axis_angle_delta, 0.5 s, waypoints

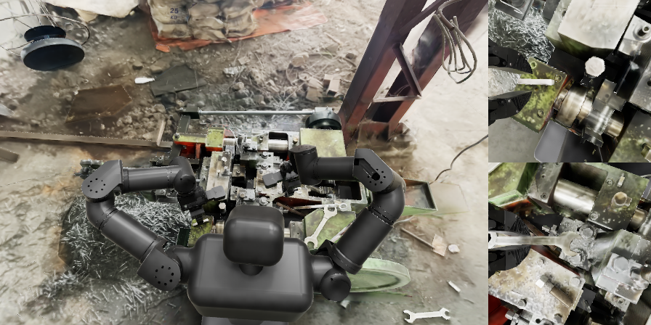R 393 -146 75, 0 0 -100, 92 40 0, 14. L 260 227 32, 0 -1 -100, -90 -43 0, 27. Camera -179 20 1173, 55 2 -84, 6 -100 1

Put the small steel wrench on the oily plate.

right position: 10.0 -1.4 -2.6; rotation: -0.01 0.01 -1.00 17.8; gripper: 0.0
left gripper: 2.7
